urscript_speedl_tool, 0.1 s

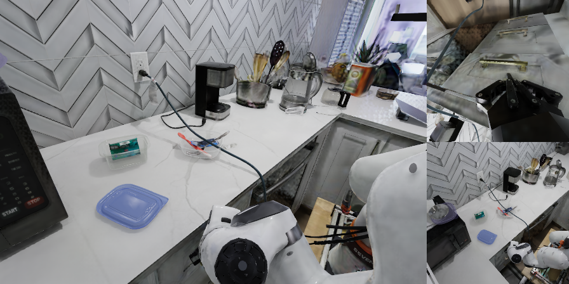R 17 554 357, -10 79 60, -80 29 -52, 0. Camera 446, 3 52 86, 100 -5 0

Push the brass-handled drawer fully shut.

speedl(in_tool([0.000, 0.004, 0.001, 0.00, 0.00, 0.00]), a=5)
rq_move(254)
